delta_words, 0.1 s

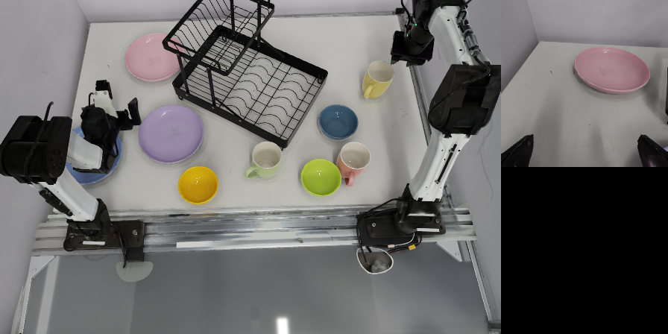R 412 848 688, 3 98 21, -98 -2 20, 42. L -402 917 605, -2 34 94, 100 -4 3, 95. Camera 1009, -1 92 40, 100 2 0

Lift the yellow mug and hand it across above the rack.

R right 2 down 7 near 11 tipnear 5 cw 1 tipleft 1 close 1
